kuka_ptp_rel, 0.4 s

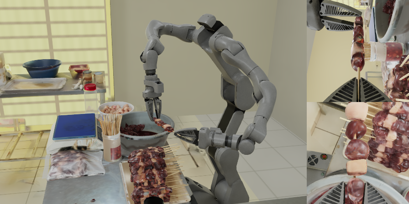R joints 54 9 -108 -73 67 -56 42, 425 200 232, -3 19 -98, 98 18 0, 30. L joints 82 50 -27 -67 90 -65 63, 384 404 225, 77 -64 -1, -1 1 -100, 2. Camera 968 1692 905, -32 -88 -34, -94 34 0

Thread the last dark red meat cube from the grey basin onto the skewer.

R: PTP_REL {A1 0.04, A2 0.39, A3 -0.22, A4 0.59, A5 -0.26, A6 -0.45, A7 0.15}
R: GRIP(28.0)
L: PTP_REL {A1 0.00, A2 0.00, A3 -0.07, A4 0.08, A5 0.00, A6 0.10, A7 0.00}
L: GRIP(0.0)
